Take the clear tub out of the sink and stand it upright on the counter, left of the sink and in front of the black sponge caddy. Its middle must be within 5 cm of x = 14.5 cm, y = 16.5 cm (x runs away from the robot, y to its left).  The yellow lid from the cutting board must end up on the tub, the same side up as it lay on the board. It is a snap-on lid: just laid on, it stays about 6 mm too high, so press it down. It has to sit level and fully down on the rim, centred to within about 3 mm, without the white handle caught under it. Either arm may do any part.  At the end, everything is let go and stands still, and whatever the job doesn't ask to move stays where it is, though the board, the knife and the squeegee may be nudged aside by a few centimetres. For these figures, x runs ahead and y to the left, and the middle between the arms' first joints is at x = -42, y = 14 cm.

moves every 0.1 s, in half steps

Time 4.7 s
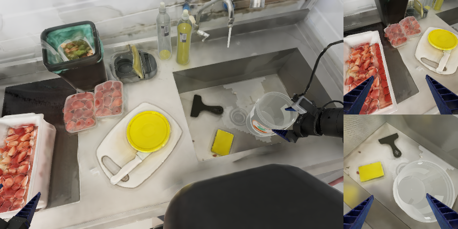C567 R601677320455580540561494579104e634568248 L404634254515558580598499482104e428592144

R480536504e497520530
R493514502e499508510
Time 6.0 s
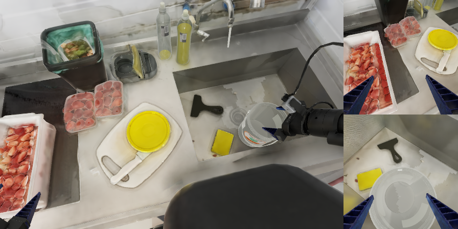C567 R593678323454576546565493576104e633570250 L404634254515558580598499482104e428592144

R446478513512520510500e499494496
R453484498506522506500e499494496
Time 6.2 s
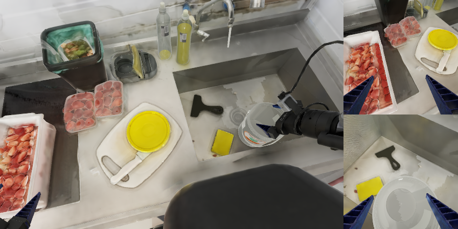C567 R588676325456573552571492570104e633569250 L404634254515558580598499482104e428592144

R462494482499524504500e499492496
R473504464492524500500e499492496
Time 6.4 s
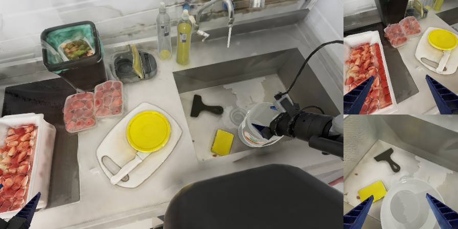C567 R586676324459573556576493565104e633569250 L404634254515558580598499482104e428592144

R482512450487520494500e499494496
R488514444485514493500e499494496
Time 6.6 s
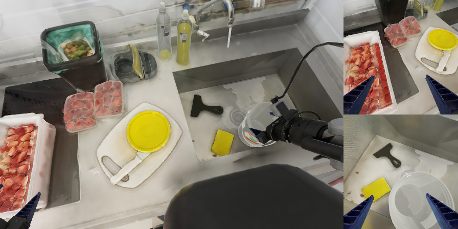C567 R584677319466576555581494558104e633568249 L404634254515558580598499482104e428592144

R491512449487510494500e499496496
R496508465491506495500e501498498
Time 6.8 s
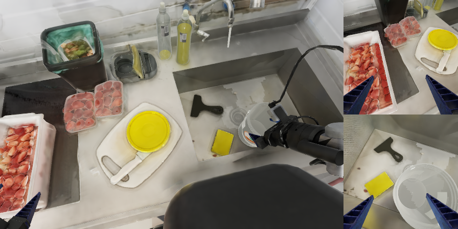C567 R583679313470580552583495555104e633568249 L404634254515558580598499482104e428592144

R496502486e501498498
hold
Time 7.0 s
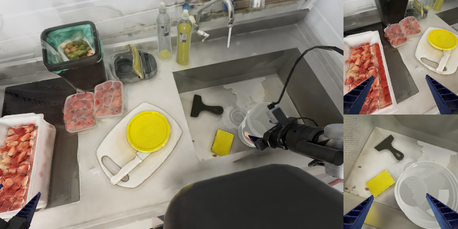C567 R583679312471581551583495555104e633568249 L404634254515558580598499482104e428592144

hold
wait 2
R501516504e501512511
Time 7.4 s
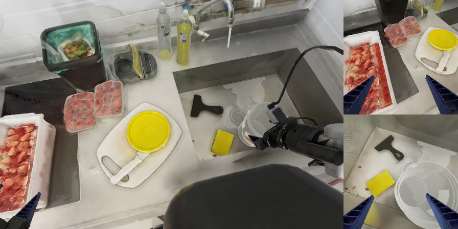C567 R583679312471581551583495555104e633568249 L404634254515558580598499482104e428592144

R497552516e499542537
R489580522e497566556
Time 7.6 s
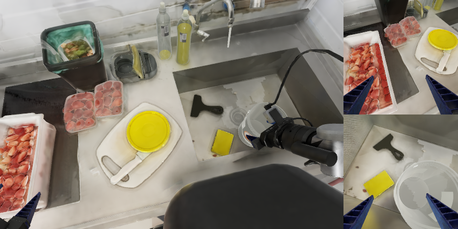C567 R583683313471580552583495555104e633572252 L404634254515558580598499482104e428592144

R489568515e495558544
R496532505e497528518
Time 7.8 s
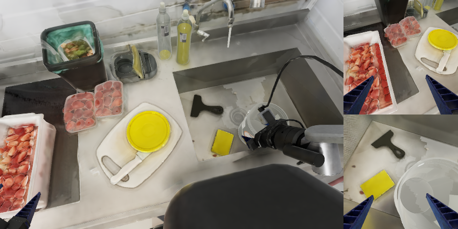C567 R581692315471581551583495555104e633578258 L404634254515558580598499482104e428592144

R501506503
hold
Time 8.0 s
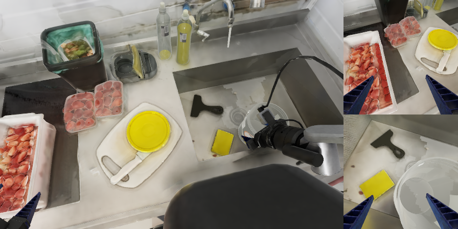C567 R581692315471581551583495555104e633579258 L404634254515558580598499482104e428592144

hold
hold
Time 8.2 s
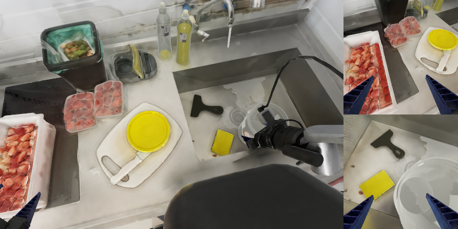C567 R581692315471581551583495555104e633579258 L404634254515558580598499482104e428592144

R500500500500500500460
R500500500500500500460
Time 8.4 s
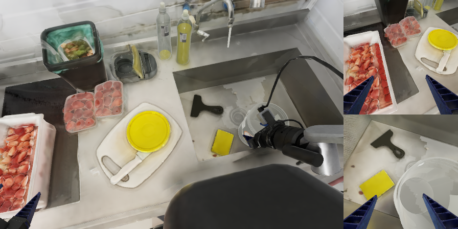C567 R581692315471581551583495555080e633579258 L404634254515558580598499482104e428592144

R500500500500500500460
R500500500500500500460
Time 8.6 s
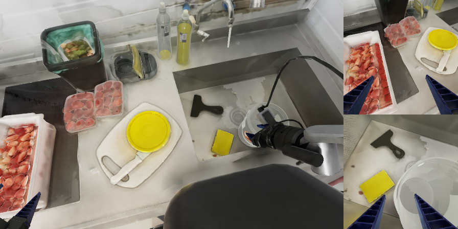C567 R581692315471581551583495555050e633579258 L404634254515558580598499482104e428592144

R500500500500500500460
R500500500500500500460
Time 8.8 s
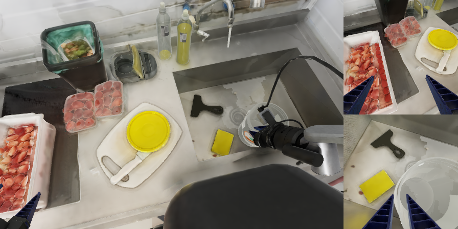C567 R581692315471581551583495555017e633579258 L404634254515558580598499482104e428592144

R500500500500500500475
R500500500500500500492
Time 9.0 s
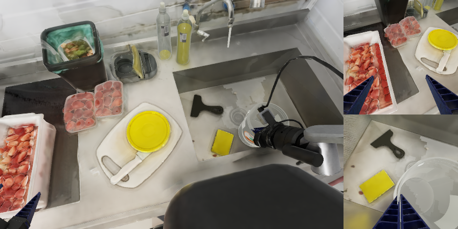C567 R581692315471581551583495555004e633579258 L404634254515558580598499482104e428592144

hold
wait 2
R497464501
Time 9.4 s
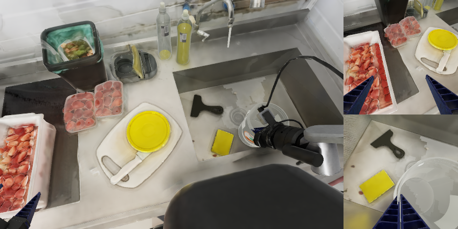C567 R581691315471581551584495555004e633578257 L404634254515558580598499482104e428592144

R495430503
R474420502502492501497
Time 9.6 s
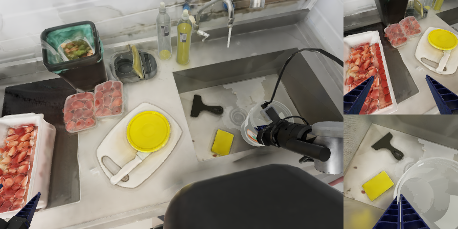C567 R582686315472581551584495554004e633574255 L404634254515558580598499482104e428592144

R453426496501484503497
R441434494501480503497
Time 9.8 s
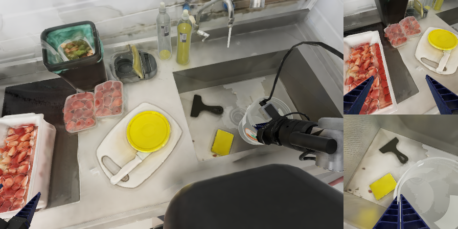C567 R577678314469581549580495559004e633570252 L404634254515558580598499482104e428592144

R439440496502478501497
R437442493502478501497
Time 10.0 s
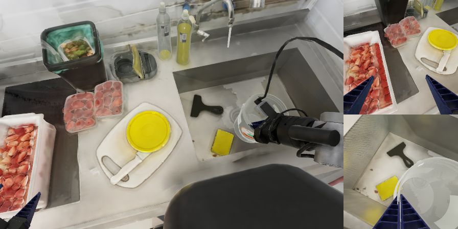C567 R570671313464581546574495567004e633568251 L404634254515558580598499482104e428592144

R439442496502478501497
R439442496502478501497
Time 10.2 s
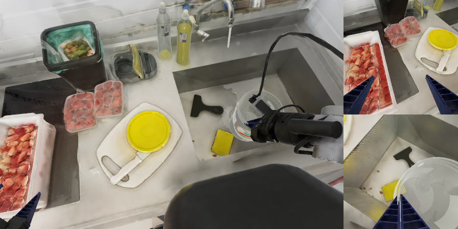C567 R565667312461581543570495571004e632567251 L404634254515558580598499482104e428592144

R440442496501478503497
R439442496501478503497
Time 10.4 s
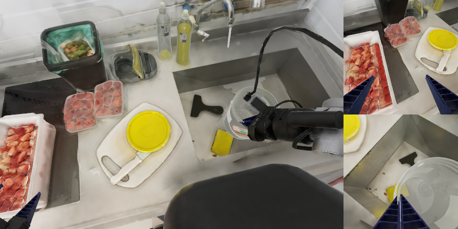C567 R558660311457581539563496578004e632567251 L404634254515558580598499482104e428592144

R440442498502478501497
R439442496504476501497
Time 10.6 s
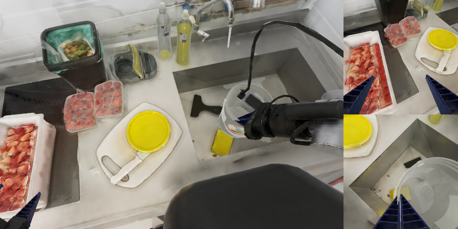C567 R553656311455581536558496582004e631567253 L404634254515558580598499482104e428592144

R442442499504478501497
R442444499502478501497
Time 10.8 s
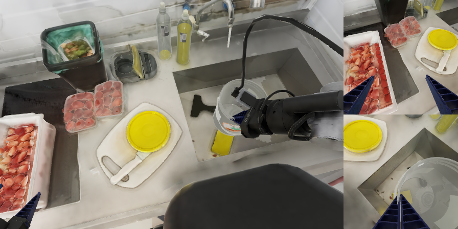C567 R548650310452581533551495586004e631567255 L404634254515558580598499482104e428592144

R442442499502478501497
R444442499502478501497
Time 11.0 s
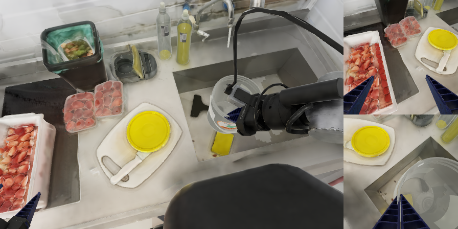C567 R540643309449581528542495591004e629568259 L404634254515558580598499482104e428592144

R443442501501478503497
R463464503501488503497e483484520
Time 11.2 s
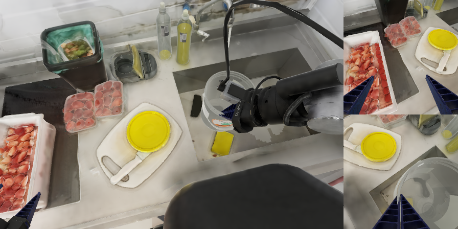C567 R535639309447581524536496593004e627568262 L404634254515558580598499482104e428592144

R488486505e491480501
hold
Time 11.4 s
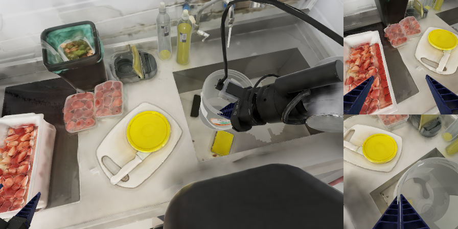C567 R535638309447581524535495594004e626567263 L404634254515558580598499482104e428592144

hold
hold
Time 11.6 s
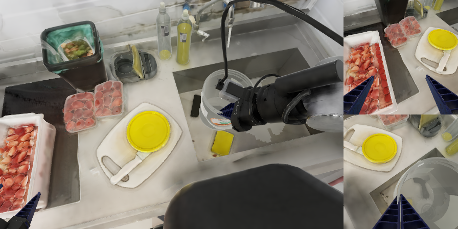C567 R535638309447581524535495594004e626567263 L404634254515558580598499482104e428592144

hold
hold
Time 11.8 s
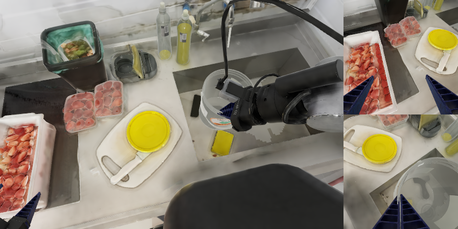C567 R534638309446581524535495594004e626567263 L404634254515558580598499482104e428592144

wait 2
R494498505e496500505
R483498516e488502519
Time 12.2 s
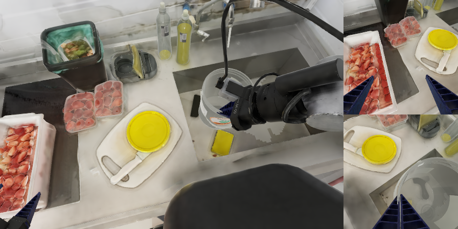C567 R533637310446581524535495593004e626567264 L404634254515558580598499482104e428592144

R463496530499498504497e475504540
R446496546e461506557
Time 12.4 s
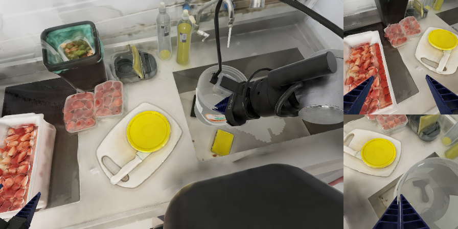C567 R529637314445580524535496594004e622567269 L404634254515558580598499482104e428592144

R430496556499498504497e445506569
R417498558497496503497e429506574
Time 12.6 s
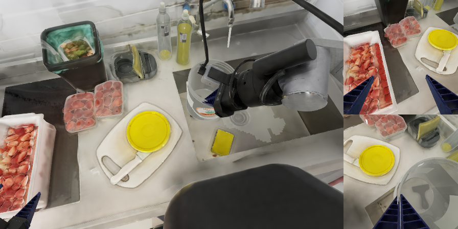C567 R521637320443579522533497594004e616568276 L404634254515558580598499482104e428592144

R408502559e417504573
R399504557500496500498e405504569
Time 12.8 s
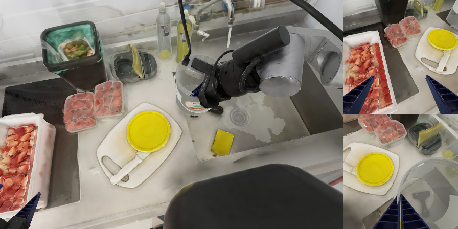C567 R514637324443579521533499594004e610568282 L404634254515558580598499482104e428592144

R396506552e398502560
R397506543501498498498e395500549
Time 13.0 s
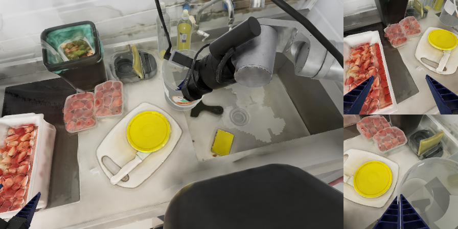C567 R500638330443579520531498595004e596569290 L404634254515558580598499482104e428592144

R401508534501498496498e396500537
R413508525503496497498e406500525
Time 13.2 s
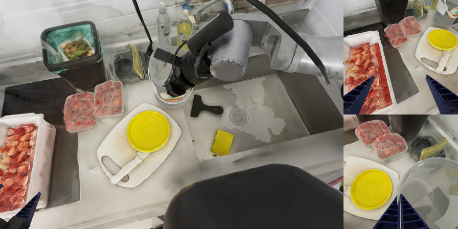C567 R490639333443580520530497595004e586569293 L404634254515558580598499482104e428592144

R429510520504498495498e422500516
R446506513e439502508
